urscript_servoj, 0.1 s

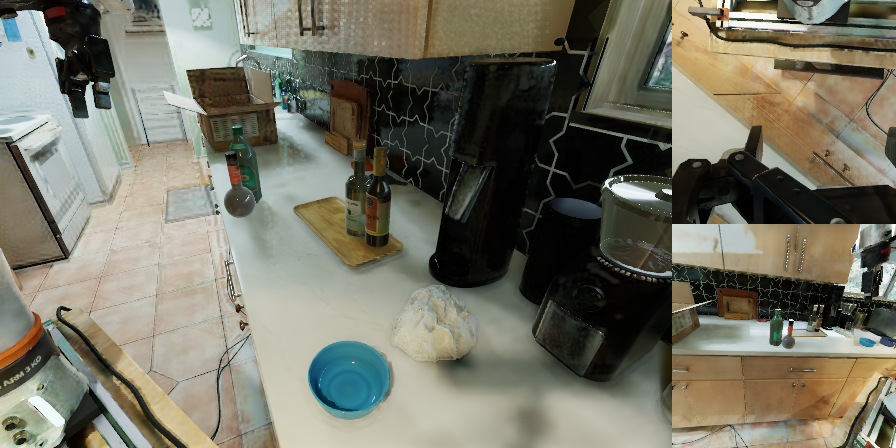R joints 4 -40 16 -130 -2 76 9, 251 83 359, -24 -27 -93, -11 96 -25, 88. Camera 35 -603 468, 69 53 -50, 60 -80 -3
servoj([0.0633, -0.7005, 0.2766, -2.2705, -0.0263, 1.3186, 0.1652])
rq_move(1)

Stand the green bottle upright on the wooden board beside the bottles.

servoj([0.0628, -0.6991, 0.2812, -2.2719, -0.0221, 1.3485, 0.1749])
